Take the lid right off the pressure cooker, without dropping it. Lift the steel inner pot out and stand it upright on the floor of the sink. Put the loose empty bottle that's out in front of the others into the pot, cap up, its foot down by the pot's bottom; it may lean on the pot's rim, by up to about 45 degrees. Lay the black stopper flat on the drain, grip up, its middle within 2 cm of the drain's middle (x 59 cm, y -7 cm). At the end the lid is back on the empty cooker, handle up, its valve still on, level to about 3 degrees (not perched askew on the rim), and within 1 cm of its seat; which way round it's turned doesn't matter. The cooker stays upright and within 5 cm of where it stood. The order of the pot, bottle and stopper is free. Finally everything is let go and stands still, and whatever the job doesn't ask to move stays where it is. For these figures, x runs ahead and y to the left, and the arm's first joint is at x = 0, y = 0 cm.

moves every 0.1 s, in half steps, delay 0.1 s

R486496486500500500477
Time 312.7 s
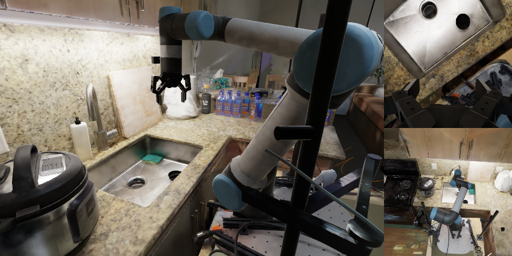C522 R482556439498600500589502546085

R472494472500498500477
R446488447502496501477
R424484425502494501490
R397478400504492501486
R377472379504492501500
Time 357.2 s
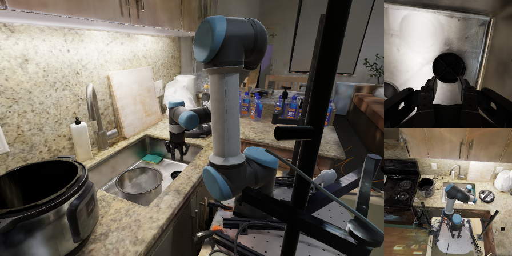C522 R483642487499600501595501467033

R506510496
R504508495
R503506497
R501504498
hold
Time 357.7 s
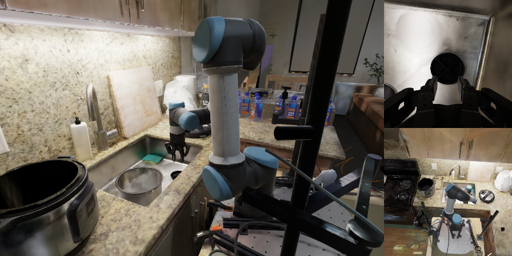C522 R483643487500600500594500467033

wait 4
R500522500
R497544501
R497572501
R497590501
R498588499
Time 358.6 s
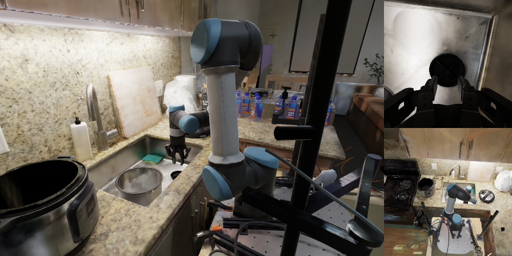C522 R483647487500600500594500467033

R498578499500502500500
R499566497
R501556498
R501552498
R501548498
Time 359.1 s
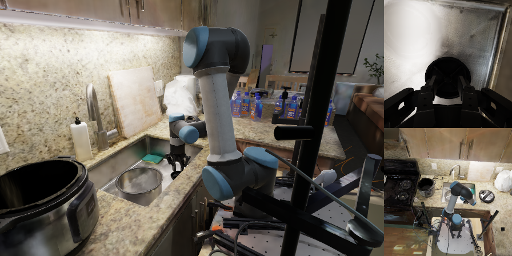C522 R483659487500600500594500467033

R500536500
R500524500
R500514500
R500500500
hold
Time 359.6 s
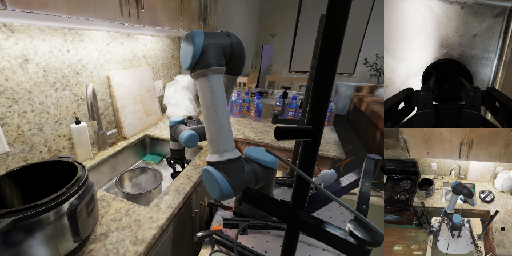C522 R483664487500600500594500466033

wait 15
R500500500500500500467
R500500500500500500467
R500500500500500500467
hold
R501500498500500500475
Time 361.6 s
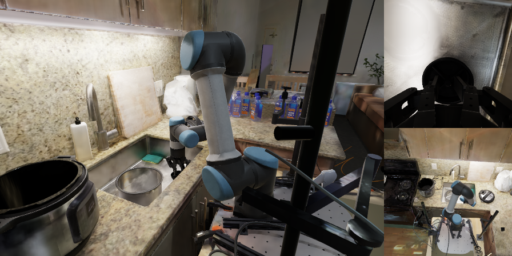C522 R483663487500600500594500466023

R500498500500500500479
R500498500500500500479
R500498500500500500479
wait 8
R500484500
R500468500
R499456502
R499448502
R497458503
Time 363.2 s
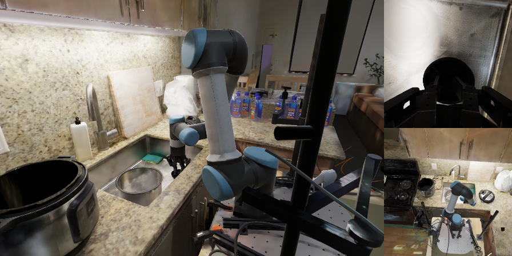C522 R483660486500600500594500466021

R497470503
R497482503
R499490504
R499494502
R499496502
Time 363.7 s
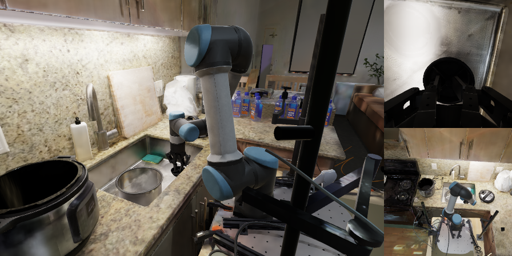C522 R483656487500600500594500466021

hold
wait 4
R480502496500496500490
R461502496500492500490
R426502491500486500490
R401502485498482499490
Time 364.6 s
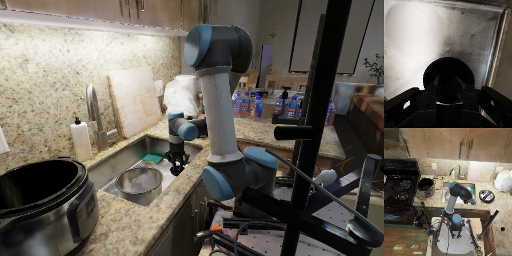C522 R481655487500600500595500468021

R379502481498480499490
R365504478498478499490
R357504477498476499490
R350504476498476499490
R349504476498474499490
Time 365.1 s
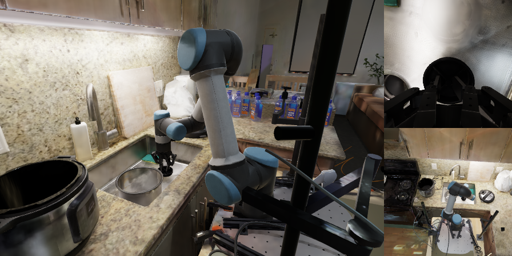C522 R466655485500600500597500477021

R349504476498474499490
R351506474498474499490
R353506475498474499490
R376514477499478497490
R396524481499482497490
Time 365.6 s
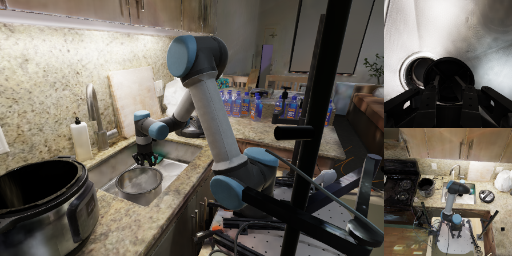C522 R441655482500600500600500491021

R427532484499488497490
R451540487498492499490
R471546491
R485548494
R491540495
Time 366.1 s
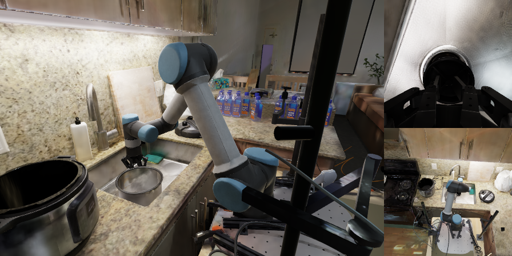C522 R430658480500600500600500498021

R497530497
R499520497
R499514497
R499510497
R499508497
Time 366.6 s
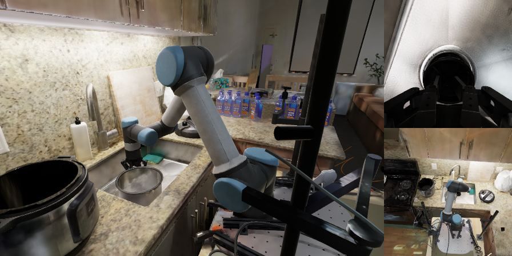C522 R429662480500600500600500498021

R501506498
R501504498
hold
hold
hold
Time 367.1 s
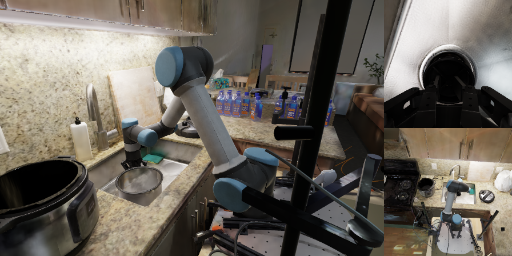C522 R429663480500600499600500498021

hold
R500498500502500501514
R500498500502500501510
R500498500500500500510
R503498499501500498510
R503472499501500498510
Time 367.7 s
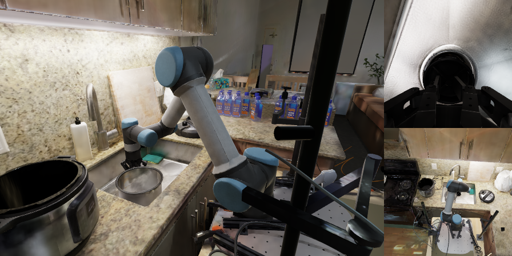C522 R429663480500600500600500498021

R503446499
R503414503
R504388506
R514366518502498501534
R525350529504498501534
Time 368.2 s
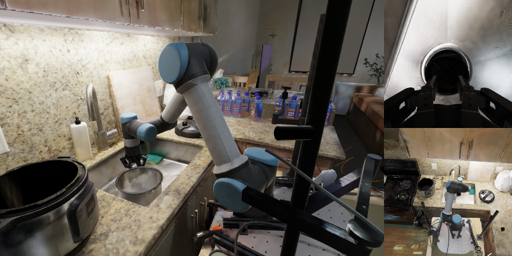C522 R429655479501600500600499498031

R547334546508496501534
R564322561510496502534
R577314573512494502525
R585310580513494501510
R592310583513494501500
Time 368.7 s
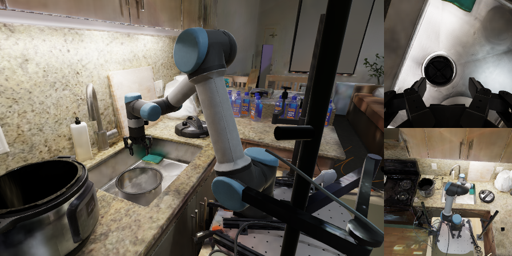C522 R436631486500600503600500500065

R595310586513494501500
R605316588513494501500
R615322590513494501500
R631338594510496502500
R644350594510496502500
